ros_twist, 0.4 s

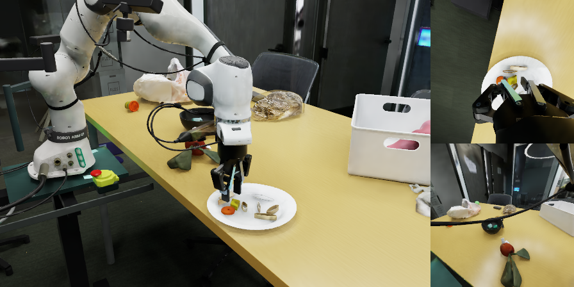R 264 -609 37, 0 0 -100, 95 32 0, 42. Camera -214 -1319 540, 48 79 -39, 85 -52 -1

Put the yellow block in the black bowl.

twist: {linear: {x: -0.001, y: 0.001, z: 0.002}, angular: {x: -0.01, y: 0.01, z: -0.01}}
gripper: {position: 0.042}
